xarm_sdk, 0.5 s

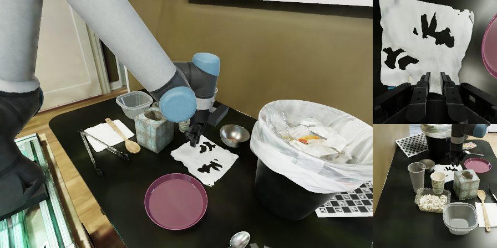R 512 -123 92, 0 5 -100, -96 -29 -1, 18. Camera 133 -492 528, 55 61 -57, 76 -64 5
arm.set_servo_cartesian([511.9, -123.0, 91.7, -179.2, 3.0, -72.8])
arm.set_gripper_position(175)

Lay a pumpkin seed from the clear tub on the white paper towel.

arm.set_servo_cartesian([532.2, -104.4, 77.1, -178.1, 5.2, -65.1])
arm.set_gripper_position(176)
